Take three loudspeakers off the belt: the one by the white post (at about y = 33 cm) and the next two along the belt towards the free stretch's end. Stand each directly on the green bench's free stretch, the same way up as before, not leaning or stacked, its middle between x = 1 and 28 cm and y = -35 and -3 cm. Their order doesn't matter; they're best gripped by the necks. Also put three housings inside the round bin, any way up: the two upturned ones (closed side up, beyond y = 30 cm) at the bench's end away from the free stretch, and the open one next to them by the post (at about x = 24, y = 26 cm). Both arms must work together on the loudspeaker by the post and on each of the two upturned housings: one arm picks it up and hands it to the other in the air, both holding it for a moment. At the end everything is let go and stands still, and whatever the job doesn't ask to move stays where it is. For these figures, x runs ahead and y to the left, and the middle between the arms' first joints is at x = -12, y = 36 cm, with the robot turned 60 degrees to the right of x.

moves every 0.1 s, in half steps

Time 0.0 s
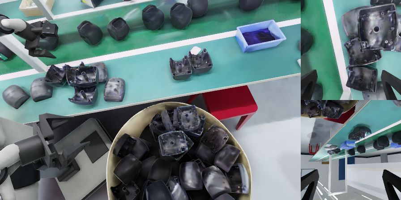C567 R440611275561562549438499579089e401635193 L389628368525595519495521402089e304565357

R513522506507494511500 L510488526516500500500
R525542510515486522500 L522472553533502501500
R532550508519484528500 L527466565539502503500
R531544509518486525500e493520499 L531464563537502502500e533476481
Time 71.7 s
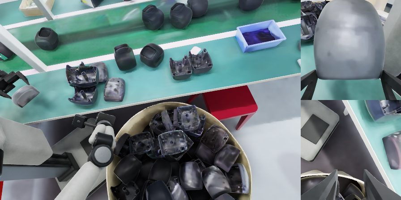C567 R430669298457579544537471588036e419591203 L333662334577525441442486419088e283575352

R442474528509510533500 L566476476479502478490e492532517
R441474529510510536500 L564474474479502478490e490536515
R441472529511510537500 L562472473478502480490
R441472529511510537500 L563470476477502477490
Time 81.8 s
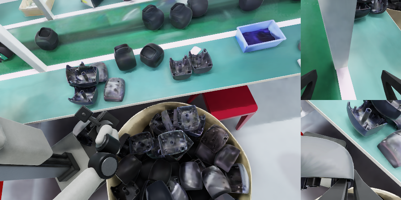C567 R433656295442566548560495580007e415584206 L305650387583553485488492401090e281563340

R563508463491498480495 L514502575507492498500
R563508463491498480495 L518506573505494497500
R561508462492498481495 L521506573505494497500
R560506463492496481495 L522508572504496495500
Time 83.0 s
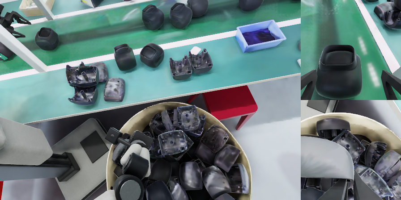C567 R472661272476592531551485585007e417586206 L320652429588547494493500400090e283581359

R555526470494498482495 L538514558498500493500
R553526468494498482495 L527508534
R556526468493500479495 L509506507
R553526468493500479495 L500504497
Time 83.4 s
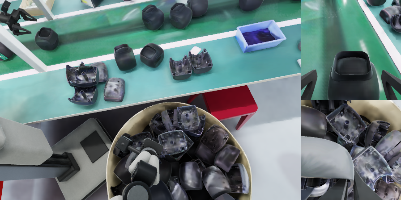C567 R483665265490596526547482586007e419588207 L324653435589545493492500400090e284586363

R553528468494500482495
R553530468494500482495
R553532468495498481495
R552532470495498481495
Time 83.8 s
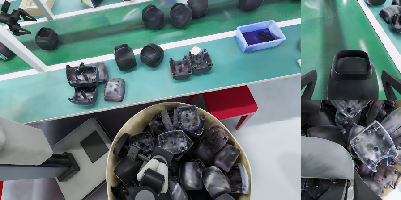C567 R495670257504598521544479587007e422591208 L324654434589545493492500400090e284586363

R552532470494500482495
R552534470494500482495e512532497
R551536469495500481495e511534496
R542548460494502482495
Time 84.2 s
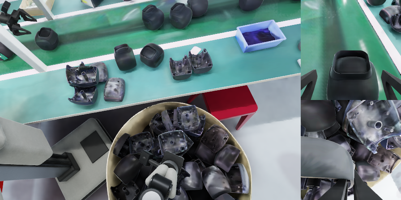C567 R507674252519596519539475588007e424596209 L324654434589545493493499400090e284586363

R543550452491504483495
R552542460492504481495
R551536474496500479495
R550538473496500479495
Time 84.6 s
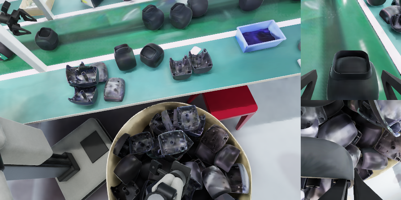C567 R518681244534593513537474589007e426602210 L324654434589545493493499400090e284586363

R546544465495502481495
R525532482497502490495
R523528487497502490495
R531526484497500488495
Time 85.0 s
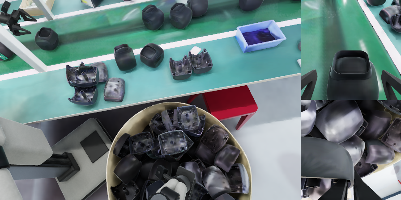C567 R524687239543590510535473590007e427607211 L324654434589545493493499400090e284586363

R533524481497502488495
R513524487
R509520495499500494495
R516514492501500493495
